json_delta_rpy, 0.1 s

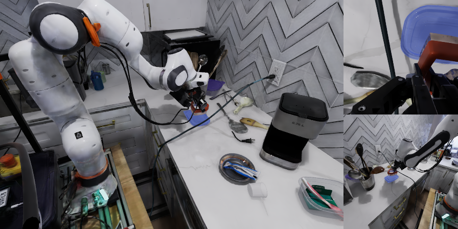R 564 31 88, 41 -9 -91, 7 100 -6, 12. Camera 81 -556 572, 38 73 -57, 88 -47 -2

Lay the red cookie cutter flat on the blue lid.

{"arm": {"position": {"x": -0.3, "y": 1.0, "z": -8.2}, "grip": 0.00}}
